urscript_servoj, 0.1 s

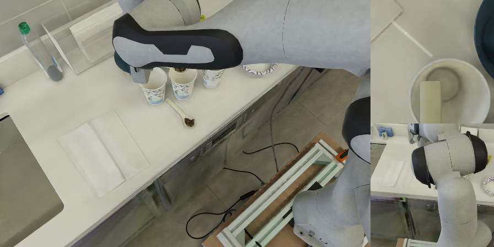R joints 45 14 -31 -106 8 117 14, 589 163 214, 0 0 -100, 66 -75 0, 10. Camera 173 396 780, 34 -29 -89, -64 -77 1
servoj([0.7782, 0.2467, -0.5493, -1.8463, 0.1410, 2.0488, 0.2468])
rq_move(223)

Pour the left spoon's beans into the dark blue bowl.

servoj([0.7228, 0.3544, -0.4929, -1.7355, 0.2048, 2.0650, 0.0059])
rq_move(234)
